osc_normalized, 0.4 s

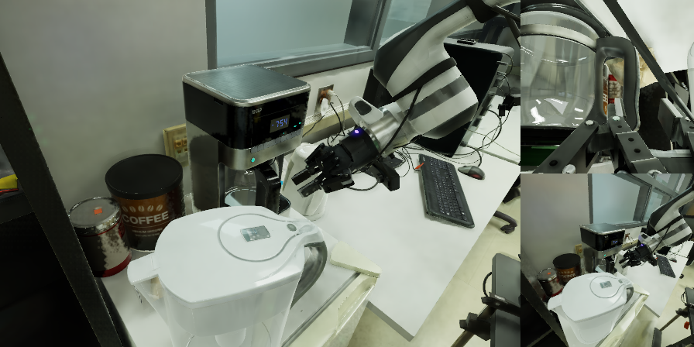R 630 68 312, 53 60 -61, -75 67 0, 38. Camera 433 525 660, 46 -69 -56, -81 -59 7

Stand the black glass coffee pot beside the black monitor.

[0.097, 0.101, -0.119, -0.008, -0.009, 0.014, 0.13]
